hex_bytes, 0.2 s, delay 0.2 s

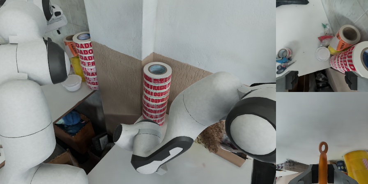R 122 752 425, 70 71 9, -17 4 99, 13. L -457 393 903, -11 94 31, 76 -13 64, 78. Camera 873, 0 66 75, 100 0 0

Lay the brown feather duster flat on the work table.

8137628699E1955867FFF800800800800800800000
